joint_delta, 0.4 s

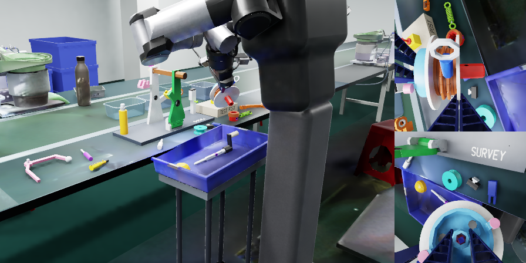R joints -69 -62 66 -87 61 -70 110, 347 -114 155, -17 55 -82, 10 -81 -57, 21. L joints -64 46 -71 -135 35 66 97, 287 -62 162, 30 -56 -77, -82 27 -51, 4. Camera -569 1004 473, 64 -69 -33, -73 -68 1

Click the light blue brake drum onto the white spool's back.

R501499500499500503497515 L500500500499500499500496
